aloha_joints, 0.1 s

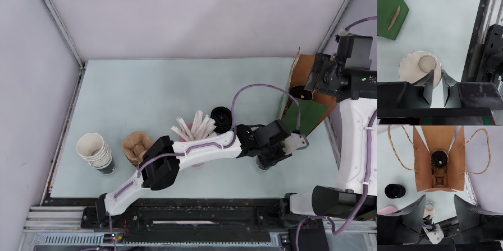R joints -7 78 102 -68 8 7, 311 -366 355, 69 -24 -68, -32 -95 0, 60. L joints -71 137 123 -36 7 5, 177 -265 114, 9 -66 -75, -98 -19 4, 17. Camera -171 7 957, 50 3 -86, 1 -100 -3
[-1.232, 2.386, 2.148, -0.626, 0.126, 0.086, 0.21, -0.130, 1.358, 1.774, -1.179, 0.141, 0.131, 0.71]

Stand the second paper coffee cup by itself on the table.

[-1.160, 2.302, 2.189, -0.676, 0.142, 0.159, 0.22, -0.130, 1.358, 1.774, -1.179, 0.141, 0.131, 0.71]
